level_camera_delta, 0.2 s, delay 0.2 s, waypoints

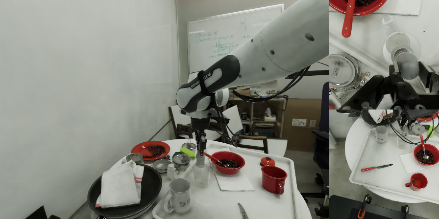R 133 362 630, 0 100 0, -1 0 -100, 30. Camera 534, -2 25 97, 100 7 0

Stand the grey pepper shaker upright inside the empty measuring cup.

R500540500499500501470
